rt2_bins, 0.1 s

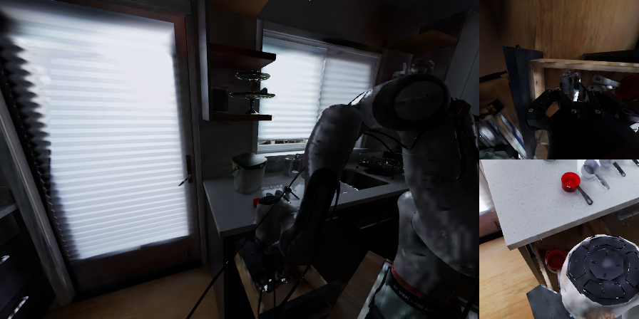R 324 255 -84, -5 1 -100, 96 -27 -5, 44. Camera 36 606 525, 77 -58 -27, -60 -80 1

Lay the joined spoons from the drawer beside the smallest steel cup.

0 128 128 128 128 128 128 246
